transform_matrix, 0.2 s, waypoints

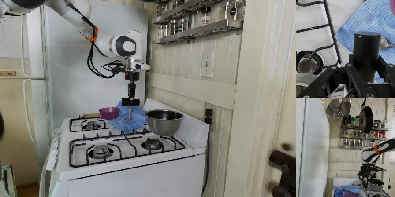R 593 102 172, -2 3 -100, 49 87 2, 38. Camera 74 -656 361, 63 75 -18, 77 -64 4
matrix: -0.869 0.494 -0.017 0.593 0.493 0.869 0.033 0.102 0.031 0.020 -0.999 0.172; gripper: 0.038

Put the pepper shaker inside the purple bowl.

matrix: -0.861 0.506 0.049 0.582 0.505 0.863 -0.027 0.150 -0.056 0.001 -0.998 0.172; gripper: 0.000
